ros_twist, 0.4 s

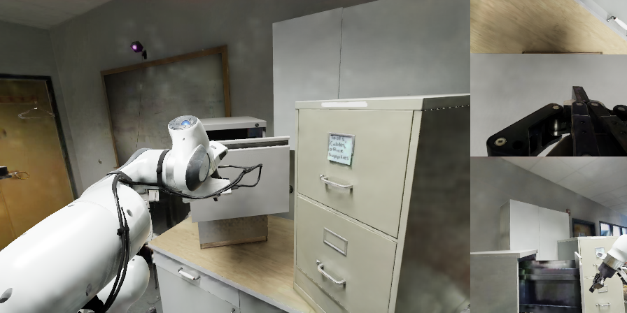R 393 -69 462, 55 20 -81, -51 85 -13, 0. Camera -197 -536 781, 82 52 -23, 53 -85 -5

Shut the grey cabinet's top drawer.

twist: {linear: {x: 0.000, y: -0.001, z: -0.002}, angular: {x: -0.01, y: 0.00, z: 0.00}}
gripper: {position: 0.000}
